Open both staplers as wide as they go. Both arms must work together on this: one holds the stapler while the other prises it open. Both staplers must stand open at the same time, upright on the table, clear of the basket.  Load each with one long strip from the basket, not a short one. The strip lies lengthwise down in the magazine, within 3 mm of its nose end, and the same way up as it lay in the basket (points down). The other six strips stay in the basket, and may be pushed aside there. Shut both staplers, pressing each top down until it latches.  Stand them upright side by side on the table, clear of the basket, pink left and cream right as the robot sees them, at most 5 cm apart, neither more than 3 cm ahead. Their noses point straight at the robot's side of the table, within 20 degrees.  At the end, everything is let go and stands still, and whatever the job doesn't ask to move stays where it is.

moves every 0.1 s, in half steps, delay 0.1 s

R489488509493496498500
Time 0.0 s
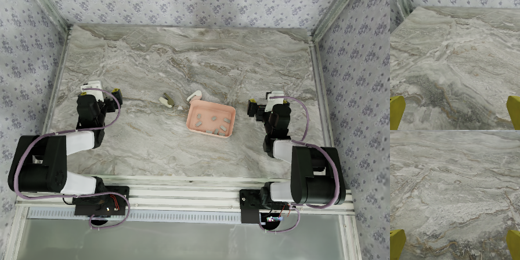C572 R569713349505547588600497496093 L408710357488544589599502512093

R475476517486492498500
R449448539474484495500
R424420559465476494500
R405434563455470491500
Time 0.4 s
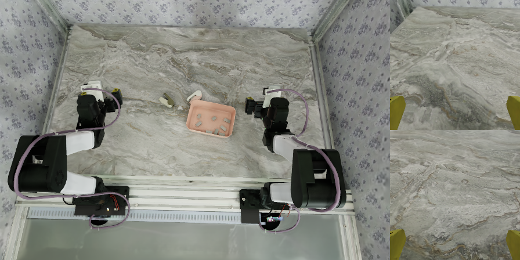C572 R564710353501554584600496501093 L408710357488544589599502512093

R397474547445468487500
R392526523434468483500
R389554510427468481500
R387544494431466480500
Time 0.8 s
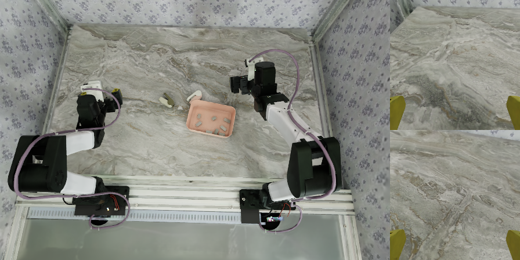C572 R543700368489571569598495521093 L408710357488544589599502512093

R386524487436466479500
R385512465439464476500
R384508448438464475500
R389524429435462472500
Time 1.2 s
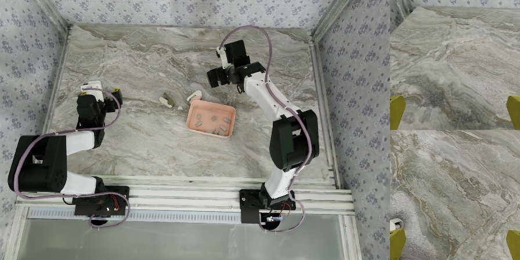C572 R522700371485587548592494540093 L408710357488544589599502512093

R398538420434462470500
R416560418437464468495
R429570418441464470495
R458560426450472475500
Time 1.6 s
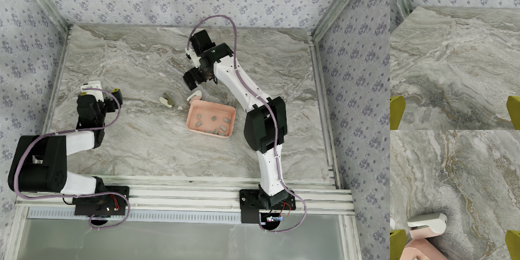C572 R502705366489596524582495557089 L408710357488544589599502512093

R477544437460478481500
R499522450471486485500
R506508462480492490500
R510506467484494492500
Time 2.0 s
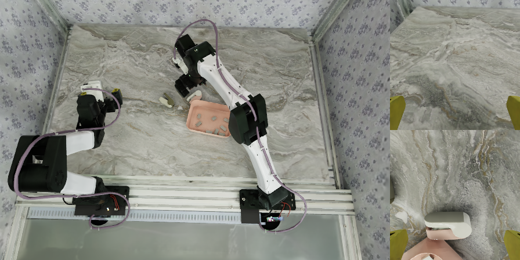C572 R498710362493599512577497564089 L408710357488544589599502512093

R506506472485494494500
R504504476488494494500
R503506478489496496500
R504508479489496496500
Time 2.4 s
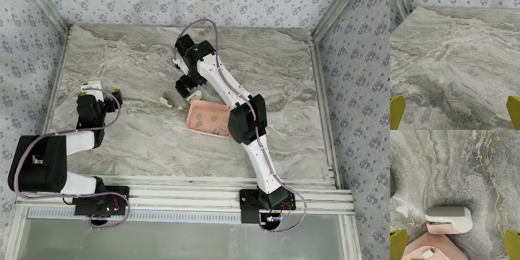C572 R499710360495599510577498564089 L408710357488544589599502512093

R502508483492498496500
R500506490
R499502496
hold
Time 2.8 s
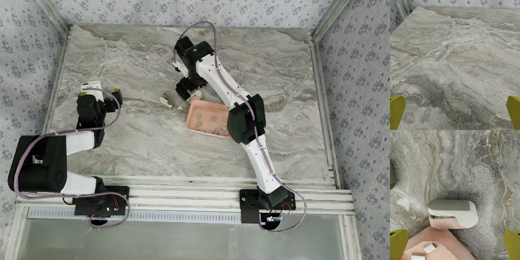C572 R499711358496600505576499565089 L408710357488544589599502512093

R500496503
R500496503
R500496503
R500496503
R500496503
R500496503
R500496503
R500496503
R495518506500500500500
R489538509499500498500
R489540509
R488550507
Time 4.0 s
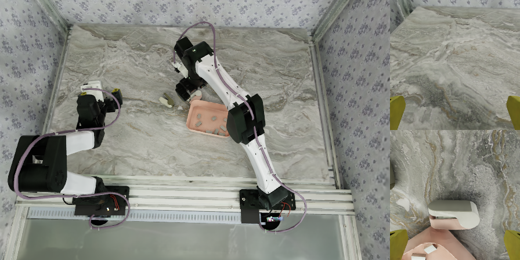C572 R499714358497600504576499565089 L408710357488544589599502512093

R489548509499500498500
R490546507
R495546504
R497542500
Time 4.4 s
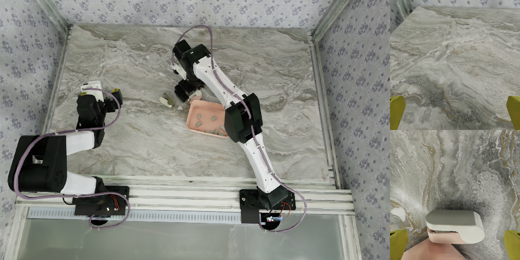C572 R498718359497600504575499566089 L408710357488544589599502512093

R500538497
R502542493
R504534495
R500526497
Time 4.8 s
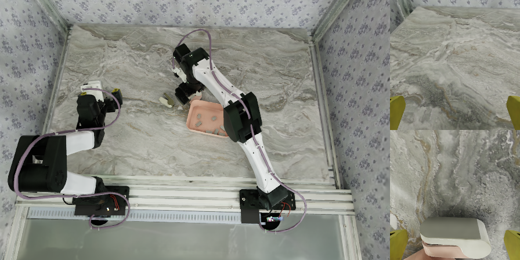C572 R498723358498600502575500566089 L408710357488544589599502512093

R500520500
R498508501
hold
R497494502
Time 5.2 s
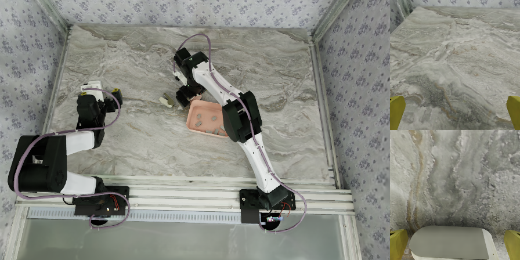C572 R499726357499600501575500566089 L408710357488544589599502512093

R498494501
R498494501
R498494501
R497494502
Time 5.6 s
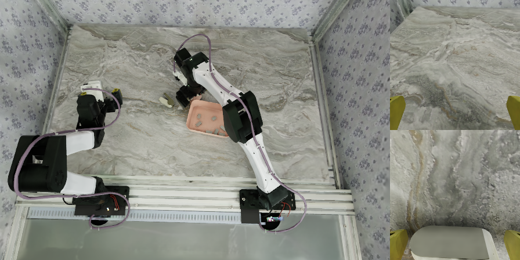C572 R499726357498600502575500566089 L408710357488544589599502512093

R498494501
R498494501
R500494500
R500494500
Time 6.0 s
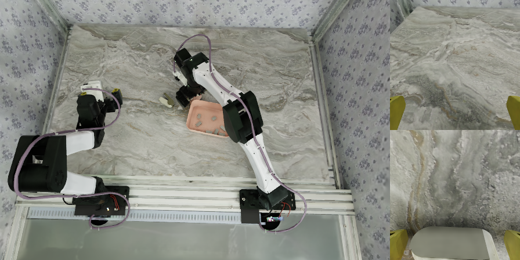C572 R498726358498600503575499566089 L408710357488544589599502512093

R503494500
R503494500
R503494500
R503494500500502500460
R503494500500500500460
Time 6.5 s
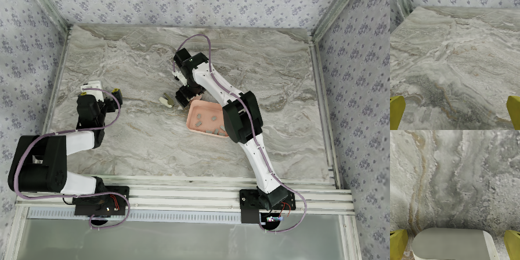C572 R498726358498600504575499566069 L408710357488544589599502512093

R503496500499500498477
R503498500499500498481
R502498499499500498481
R502498499499500498481
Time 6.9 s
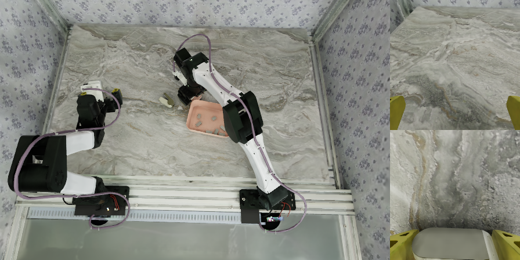C572 R498726358498600504575499566066 L408710357488544589599502512093

hold
hold
hold
hold
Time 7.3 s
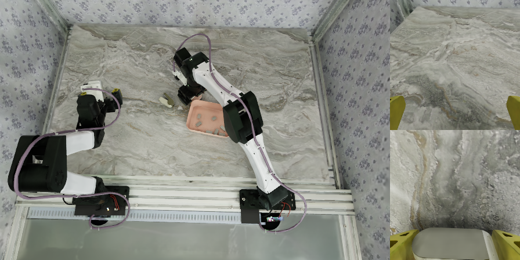C572 R498725357498600503575500566066 L408710357488544589599502512093

hold
R500504500
R500504500
R500504500
R500506500
R500506500
R500504500
R500504500
R500504500
R502506499
R502506499
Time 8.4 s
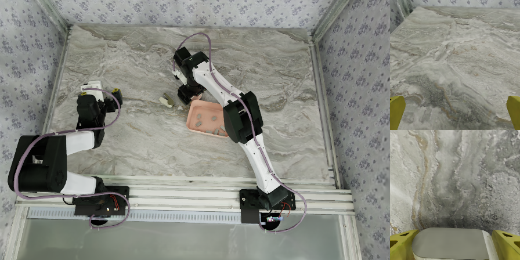C572 R498725358498600504575499566066 L408710357488544589599502512093

R498480501
R496456505
R497422502504500505490
R504414495505500506490
R502424448501494504490
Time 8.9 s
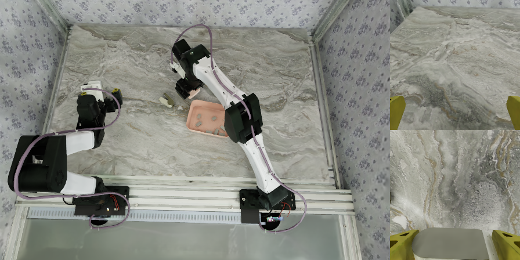C572 R496716360495600507575499566066 L408710357488544589599502512093

R492408418504488505490
R480412402506482505490
R467434404508480507490
R467470412504480505490
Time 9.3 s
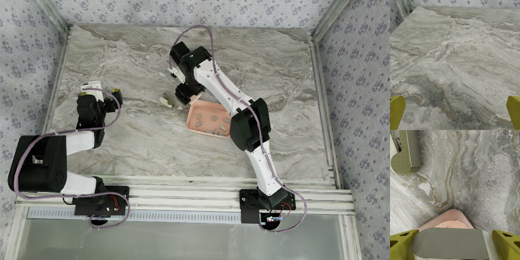C572 R496705348495600506571499570066 L408710357488544589599502512093

R479494440502488503490
R480500445502488503490
R478496441504488505490
R473492425506486505490
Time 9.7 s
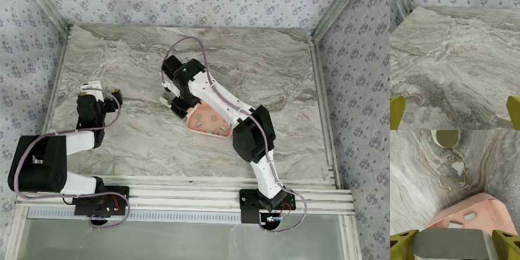C572 R493705335497600503565499576066 L408710357488544589599502512093

R475488441508488507490
R475494441508488507490
R476502443505488506490
R475510428504486505490
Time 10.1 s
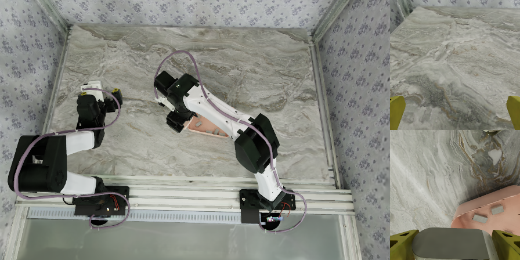C572 R489705323497600503558500581066 L408710357488544589599502512093

R479506443504490505490
R476508443505490506490
R476514443505490506490
R477522432504488505490
